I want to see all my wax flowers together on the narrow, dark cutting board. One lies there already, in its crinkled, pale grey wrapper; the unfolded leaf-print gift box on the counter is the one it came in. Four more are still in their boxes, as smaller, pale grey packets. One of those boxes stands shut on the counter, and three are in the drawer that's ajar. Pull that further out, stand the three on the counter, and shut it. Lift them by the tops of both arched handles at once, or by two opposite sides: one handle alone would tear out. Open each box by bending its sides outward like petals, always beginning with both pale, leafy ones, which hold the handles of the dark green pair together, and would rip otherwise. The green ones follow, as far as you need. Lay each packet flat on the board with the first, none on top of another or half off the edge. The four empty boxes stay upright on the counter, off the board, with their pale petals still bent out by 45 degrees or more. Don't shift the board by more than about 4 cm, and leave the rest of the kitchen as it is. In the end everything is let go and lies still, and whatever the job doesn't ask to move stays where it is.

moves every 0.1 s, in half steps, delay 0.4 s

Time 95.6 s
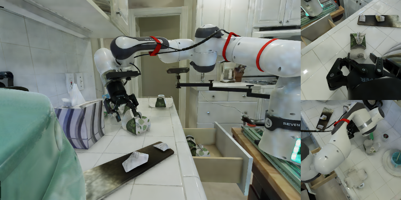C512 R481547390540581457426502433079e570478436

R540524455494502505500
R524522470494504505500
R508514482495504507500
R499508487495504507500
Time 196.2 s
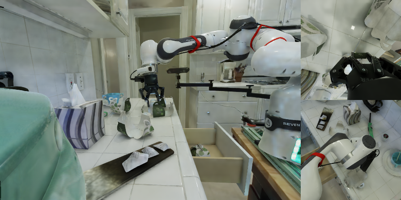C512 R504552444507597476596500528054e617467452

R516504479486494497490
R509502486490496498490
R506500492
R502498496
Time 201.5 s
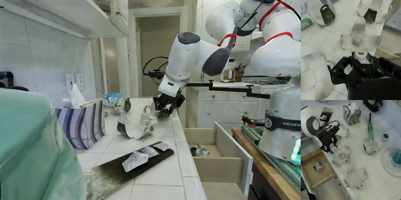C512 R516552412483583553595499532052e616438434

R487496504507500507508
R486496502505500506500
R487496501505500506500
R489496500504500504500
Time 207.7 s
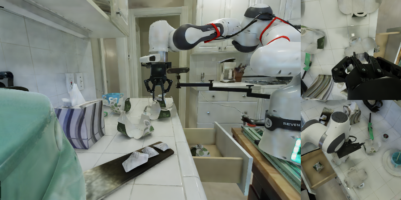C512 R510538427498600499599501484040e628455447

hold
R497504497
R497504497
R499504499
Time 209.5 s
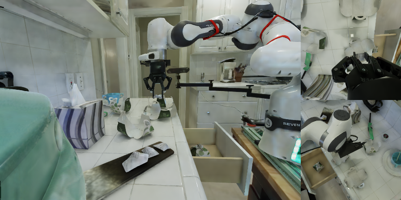C512 R510536428500600499599500485040e627453446

R491500473503506500490
R484500444503512500490
R476500418503516500490
R480500428503514500490
R482498427503516500490
R483498426503518500490
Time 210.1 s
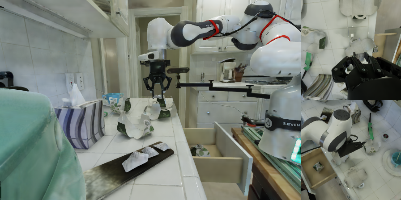C512 R508536423500600499598500482040e625453446

R481498417503520500490
R486498434503516500490
R486500432506516500490
R484500430504518502490
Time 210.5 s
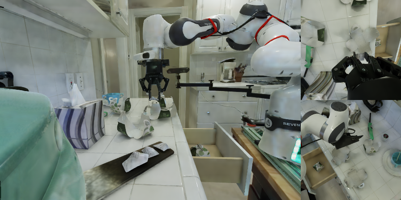C512 R504536413500600499597500475040e619453445

R480502420503520500490
R485504437504516499490
R484504436504516499490
R479502433506518500490
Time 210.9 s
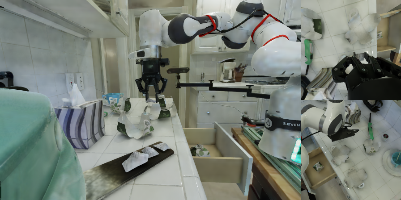C512 R501535400500600498594500467040e612451443

R473500424504522502490
R478498441506518500490e458470463
R477498440506518500490e455470460
R476498435504518499490
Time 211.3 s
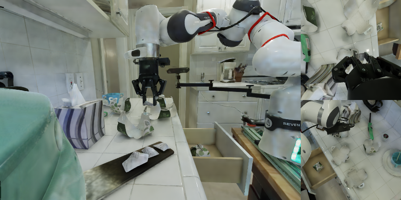C512 R499536389500600498592499461040e606449441

R472498425503520500490
R477500442503516500490
R476498438504518502490
R474498437506520500490
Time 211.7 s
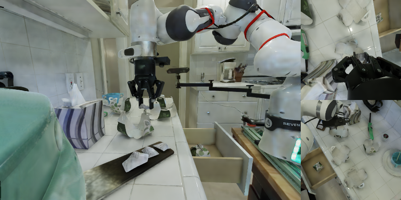C512 R496536378500600498588499453040e598447437

R472498425506520500490
R475498441506516500490
R474496440506516500490
R473496435504520502490
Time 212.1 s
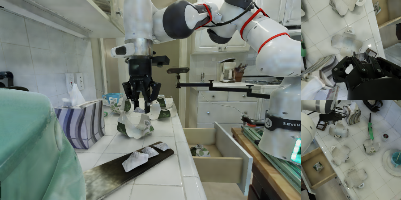C512 R492536366500600498584498446040e590446433

R470496427504522502490
R477498442504518502490
R475498441506516503490
R474496437506518503490
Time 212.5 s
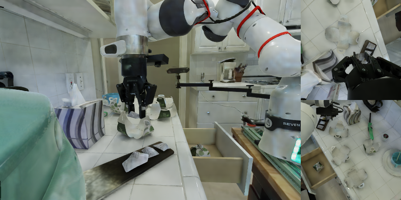C512 R489536355501600498580498440040e583445426

R470496427504520502490
R477496442504516502490
R475506441504518502490
R474516440504520502490
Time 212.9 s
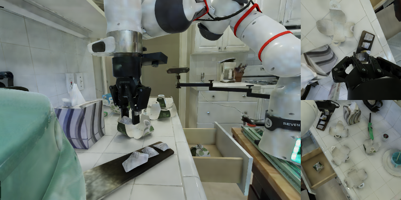C512 R486536344501600498575498433040e576445420

R474522437504520502490
R479518451504516502490
R484528471503512500490
R489536491503508500490
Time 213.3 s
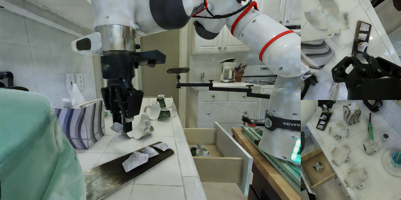C512 R482537331500600499568499427040e568445411

R493544504
R497544506
R497540503
R499536501
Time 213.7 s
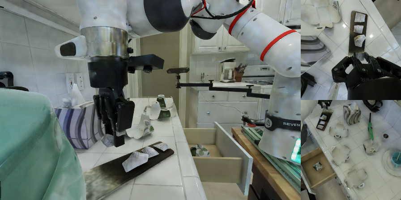C512 R480540325501600500564500424040e564447406

R499532499
R499530499
R500530500
R500530500
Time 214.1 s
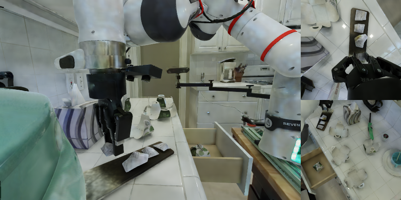C512 R479546325502600500563499423040e563448405

R499524501
R501520501
R501514501
R501512501
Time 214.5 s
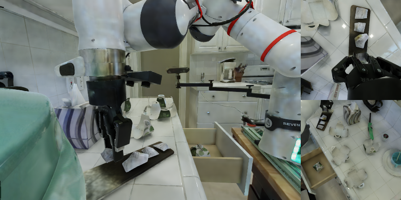C512 R479549325502600500563499423040e562449405

R500510503
R500510503
R503510503
R504508502
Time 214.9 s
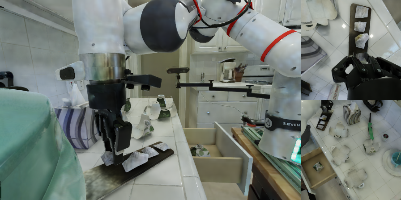C512 R479550325502600500563499423040e561450405

R504504502
hold
hold
hold
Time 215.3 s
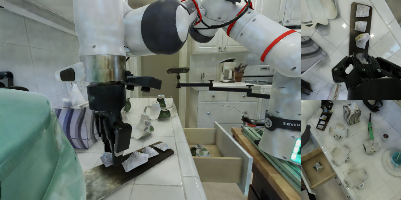C512 R479551325501600500563500423040e561450405

hold
R500508503
R500514503
R501520501
R503522500
R501522499
R502518496
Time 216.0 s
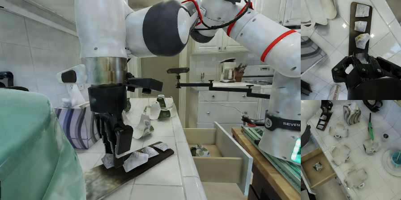C512 R479552325500600500563500423040e561450405

R500516494
R499516493
R499512493
R499510493
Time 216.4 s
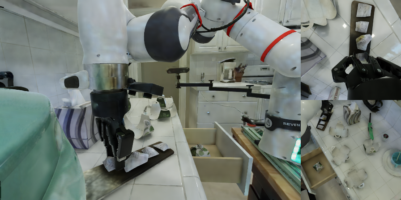C512 R480554326500600501563501423040e561450405

R499506493
R499504493
R499504493500498500517
R499504493500498500517
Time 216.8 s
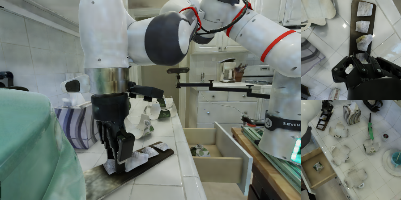C512 R480556326500600501563500423040e560451406

R499502496500500500517
R497500497500500500508
hold
R496498501
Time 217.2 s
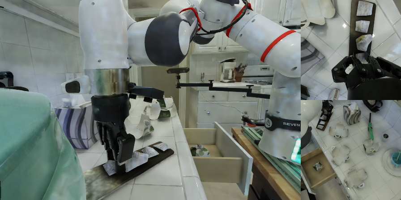C512 R480556326500600501564501423048e560451405

hold
hold
hold
hold
hold
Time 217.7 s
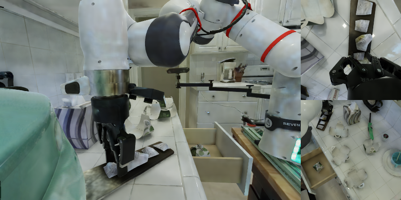C512 R480556325500600501564501423057e560451405

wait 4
R501458504500500500494
R500414506500500500494
R502376514499500499480
R509354527500500497484
R514388530503498497487
R519432529
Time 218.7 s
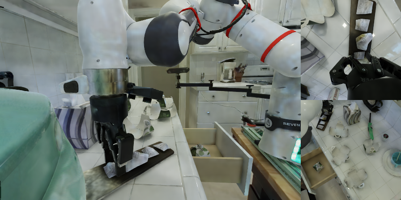C512 R478554325499600500563501423051e561450406

R523472519
R524490514502498493500
R524492511500498494500
R521492511
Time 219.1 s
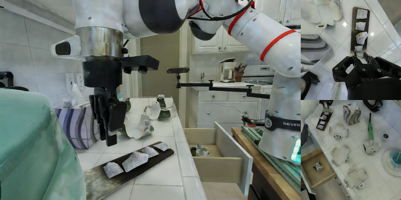C512 R476537326498600499563501422034e564447406

R518492511
R514492509
R510492507
R506494503
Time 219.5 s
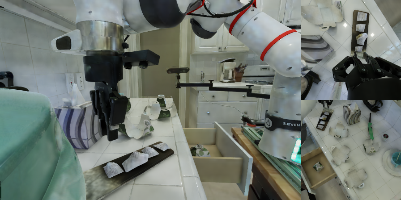C512 R477537327499600500563500423034e565445406

hold
hold
hold
hold
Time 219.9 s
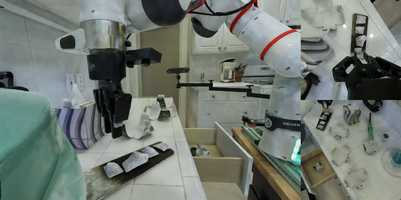C512 R479536328500600500564500423034e567444407

hold
hold
hold
hold
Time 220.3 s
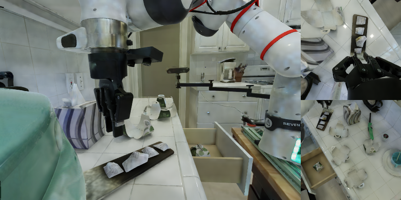C512 R480535328500600500564500423034e567444407

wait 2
R496502501500504500500e499502501
R495502510500510500500e501502504
R493502522501520501500e505500512
R493502537501530504500e512498519
R492502551503542506500e517496525
R493504563504552507500e526494531
R494504573505560512500e531492534
R494504582507566513500e537488537
R495504586506572516500e542486537
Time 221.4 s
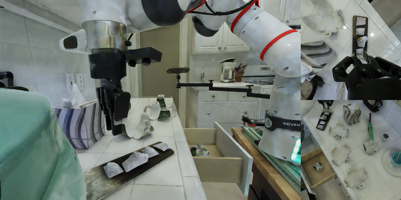C512 R479535333500600500554500416034e569443409

R498504589506576516500e547484536
R501504592506578519500e550482533
R502504593506580519500e552482533
R506504592506580519500e554480529
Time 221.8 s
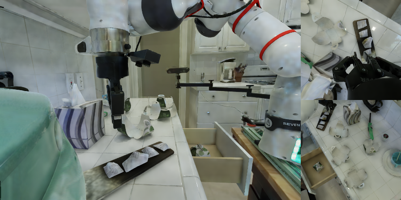C512 R478536347498600503519503402034e574443415

R508502591505580520500e554480526
R509502587506576521500e554480523
R511502580506572521500e552480520
R513502573505568520500e547482516
